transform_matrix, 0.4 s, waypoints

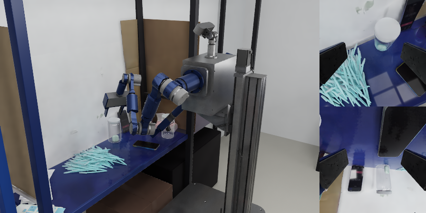R 352 19 78, 63 17 -76, -25 97 0, 86. L 530 212 232, 52 -18 -84, -40 -91 -6, 86. Camera -718 1445 906, 55 -76 -34, -81 -59 0
right matrix: -0.733 -0.250 0.633 0.352 -0.188 0.968 0.165 0.019 -0.654 0.002 -0.756 0.078; gripper: 0.086
left matrix: 0.753 -0.403 0.520 0.530 -0.366 -0.913 -0.179 0.212 0.547 -0.056 -0.835 0.232; gripper: 0.086

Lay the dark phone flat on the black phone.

right matrix: -0.866 -0.279 0.416 0.274 -0.208 0.956 0.208 0.013 -0.456 0.094 -0.885 0.064
left matrix: 0.753 -0.402 0.520 0.530 -0.365 -0.914 -0.178 0.212 0.547 -0.056 -0.835 0.232
